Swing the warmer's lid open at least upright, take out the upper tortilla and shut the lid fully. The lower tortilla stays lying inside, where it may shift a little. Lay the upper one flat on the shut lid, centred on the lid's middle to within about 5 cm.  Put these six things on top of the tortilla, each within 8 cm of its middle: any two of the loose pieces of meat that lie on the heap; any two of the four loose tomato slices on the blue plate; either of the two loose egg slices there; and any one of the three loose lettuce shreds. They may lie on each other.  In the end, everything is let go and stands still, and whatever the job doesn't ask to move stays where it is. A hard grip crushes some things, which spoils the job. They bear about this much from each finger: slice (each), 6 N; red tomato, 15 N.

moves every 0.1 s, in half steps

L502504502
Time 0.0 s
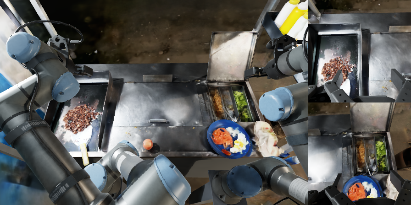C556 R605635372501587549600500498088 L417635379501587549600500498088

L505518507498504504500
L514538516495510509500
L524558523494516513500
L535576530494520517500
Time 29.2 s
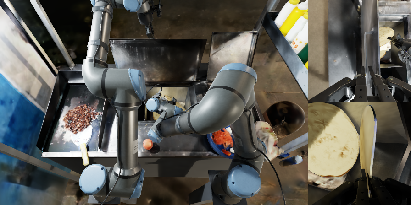C556 R531748407546578543556437554005 L497656464526596490498491400009

R491476493
R489476491
R489476493
R489472493
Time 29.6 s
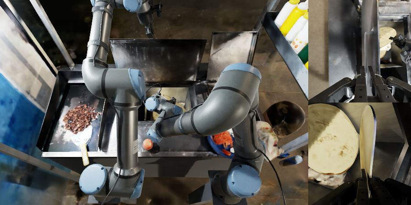C556 R530744406546578543556437554005 L497656464526596490498491400009

R489466493
R491474495
R494486497
R496494500
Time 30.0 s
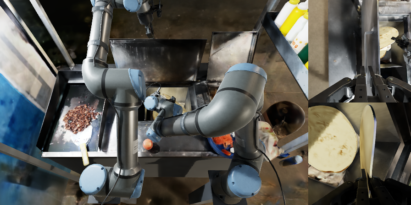C556 R529741405546578543556437554005 L497656464526596490498491400009

R496496500
R496498502
R498498502
hold
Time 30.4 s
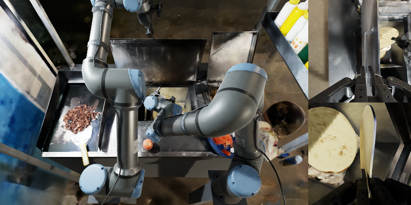C556 R528740405546578543556437554004 L497656464526596490498491400009

hold
hold
R498492500500496500497
R494470497502486500497
R489436495504474500497
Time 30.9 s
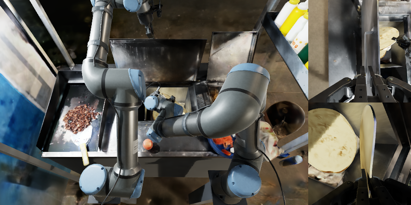C556 R528739405544578545555437555004 L497656464526596490498491400009

R485406492506462501497
R485386488508452499497
R492374483510446497497
R499370478515446494497
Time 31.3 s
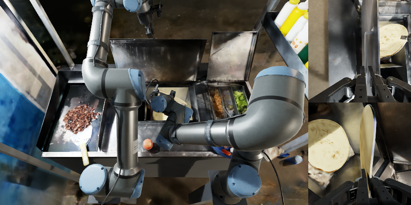C556 R526716402528574561534433566004 L497656464526596490498491400009

R505376474517448492497
R509390473517454492497
R513408475515460492497
R514430482513470493497
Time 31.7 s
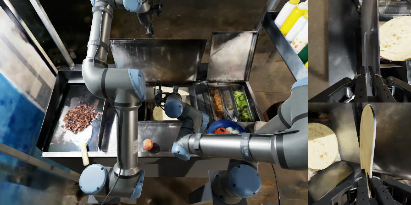C556 R527698398513567573514426566004 L497656464526596490498491400009

R512458487509482495497
R505482495504492498497
R500496498
hold
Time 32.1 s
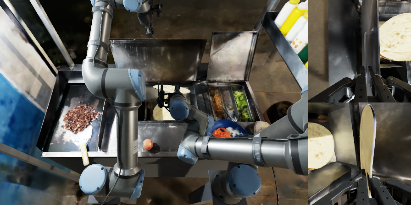C556 R528693397508564576507423564004 L497656464526596490498491400009

hold
hold
R510500503498500500497
R537498510494502497497
R578492521490504499497
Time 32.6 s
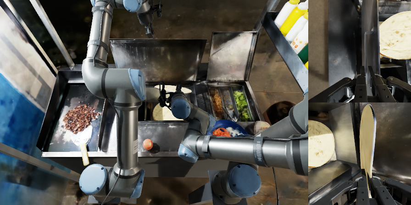C556 R532693398509566575507425565004 L497656464526596490498491400009

R616486528486506498497
R646480527484506500497
R669476520484504500497
R682470509486502502497
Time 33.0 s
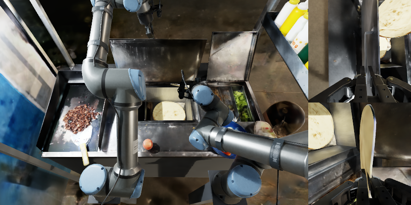C556 R559689402511573568509432572004 L497656464526596490498491400009

R686464496488500503497
R681458481492498503497
R671456466496498504497
R656454456502498504497
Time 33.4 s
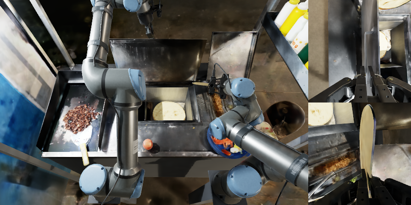C556 R592682398509576564509435576004 L497656464526596490498491400009

R632456453504496502497
R608460454504496500497
R579470463504496500497
R549480476
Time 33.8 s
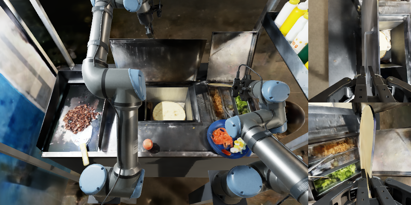C556 R610675391507575566508434574004 L497656464526596490498491400009

R521490490
R504496496
hold
hold
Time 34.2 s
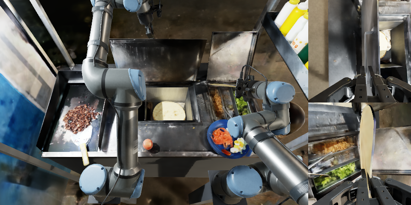C556 R612675390507575566508434574004 L497656464526596490498491400009

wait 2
L499500488502500502500
L499500476506500503500
L500496466510500503500
L502494466510500501500
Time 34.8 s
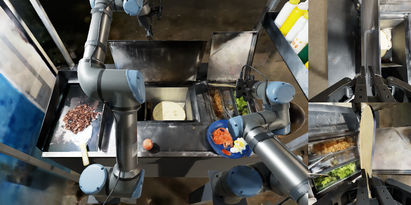C556 R612675390507575566508434574004 L496656461525597493498493400009

L502494468510500503500
L500496468510500503500
L502494468510500503500
L500496468508500501500
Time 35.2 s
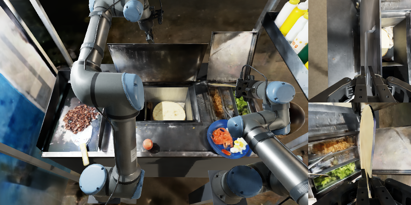C556 R612674390507575566508433574004 L496656454523597499498499400009

L502498468510500503500
L500500468510500503500
L502500468510500503500
L500498468510500503500
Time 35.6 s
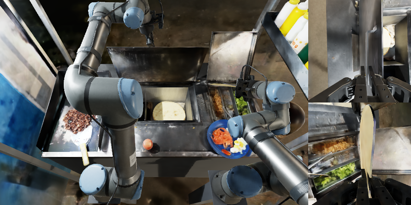C556 R612674390507575566508433574004 L496657448521598504498505400009

L500500468510500503500
L500498470510500503500
L501500472510500501512
L501502470510500503512
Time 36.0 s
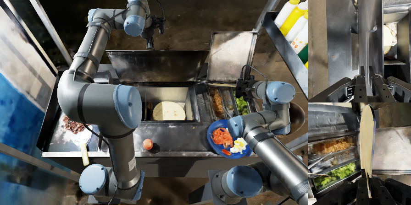C556 R612674390507575566508433574004 L496657443519598510498510401015

L502504468510500503510
L502504468510500503500
L500504468512500503500
L500504470512500503500
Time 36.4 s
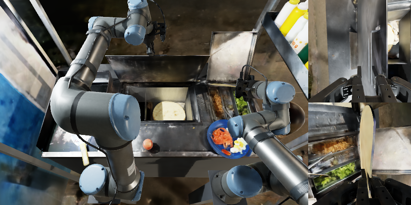C556 R612674390507575566508433574004 L496659437517597516498517401020

L499504472510500503500
L501506472510500503500
L501506470510500503500
L501508470510498503500
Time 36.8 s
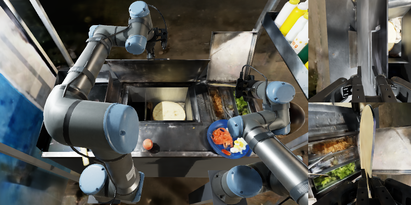C556 R612674390507575566508433574004 L496660432515596522498522403020

L500506470510498501500
L500508470510500501500
L499506472510500503500
L501508474508500503500
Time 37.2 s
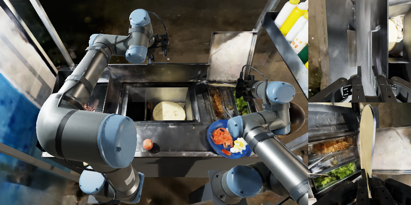C556 R612674390507575566508433574004 L496662426514595527498527404020

L501508474510498503500
L501510472510500501500
L499510472510498503500
L499512472510500503500
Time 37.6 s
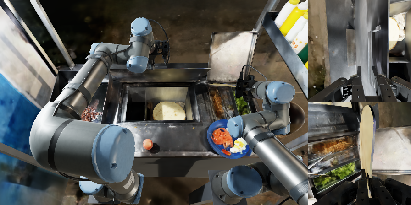C556 R612674390507575566508433574004 L496665421512594532498532405020

L499512472510498503500
L501510474510500501500
L501510474508498501500
L501512474510500503500
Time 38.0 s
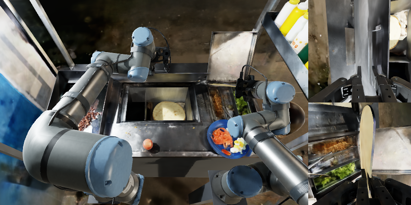C556 R612674390507575566508433574004 L496667416510592537498537407020

L501514474510498503500
L501514474510500503500
L501514474510498501500
L501514474510500501500
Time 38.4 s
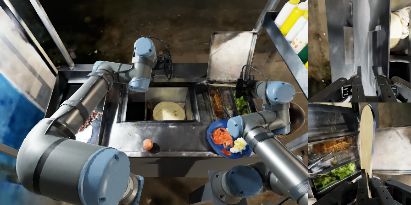C556 R612674390507575566508433574004 L496671411508590542498543410020

L501512476510498501500
L501512476508498503500
L501514476510498503500
L501516476510500503500
